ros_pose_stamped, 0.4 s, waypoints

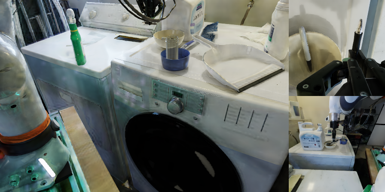R 553 279 116, -7 16 -98, -45 87 18, 10. Camera 90 -493 349, 38 73 -57, 86 -51 -8
pose: {position: {x: 0.5528, y: 0.2794, z: 0.1157}, orientation: {x: 0.235, y: -0.968, z: -0.088, w: 0.015}}
gripper: {position: 0.0099}

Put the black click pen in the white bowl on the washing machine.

pose: {position: {x: 0.5606, y: 0.2519, z: 0.1258}, orientation: {x: 0.177, y: -0.977, z: -0.110, w: 0.056}}
gripper: {position: 0.0000}
